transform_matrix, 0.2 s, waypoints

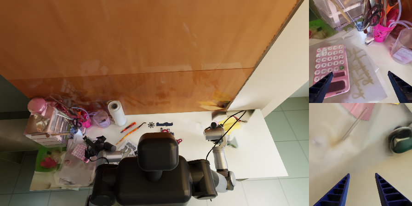R 327 -450 62, 27 -24 -93, -73 -68 -4, 48. L 282 424 206, 51 65 -56, 79 -61 0, 103. Camera -114 -16 1353, 52 -1 -85, -4 -100 -2
right matrix: 0.625 -0.731 0.275 0.327 -0.692 -0.681 -0.238 -0.450 0.361 -0.041 -0.932 0.062; gripper: 0.048
left matrix: 0.341 0.790 0.510 0.282 0.444 -0.613 0.653 0.424 0.828 0.004 -0.560 0.206; gripper: 0.103

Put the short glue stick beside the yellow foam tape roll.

right matrix: 0.346 -0.926 0.149 0.376 -0.879 -0.375 -0.293 -0.478 0.328 -0.030 -0.944 0.052; gripper: 0.039
left matrix: 0.341 0.789 0.511 0.282 0.444 -0.614 0.652 0.424 0.828 0.004 -0.560 0.206
